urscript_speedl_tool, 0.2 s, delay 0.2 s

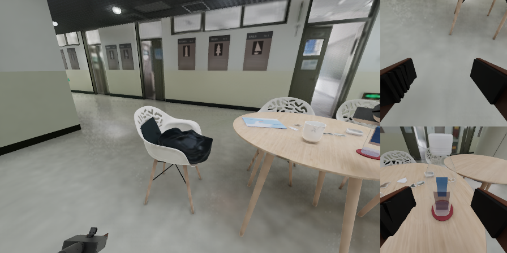R 767 199 567, 78 35 52, 56 0 -83, 72. L -463 800 527, -2 66 75, 100 4 -1, 72. Base. Camera 367, 0 35 94, 100 0 0

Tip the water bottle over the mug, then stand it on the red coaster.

speedl(in_tool([0.000, 0.000, 0.000, 0.00, 0.00, 0.00]), a=5) # right
rq_move(0) # right
speedl(in_tool([0.000, 0.000, 0.000, 0.00, 0.00, 0.00]), a=5) # left
rq_move(1) # left
set_base([0.000, 0.000, 0.00])
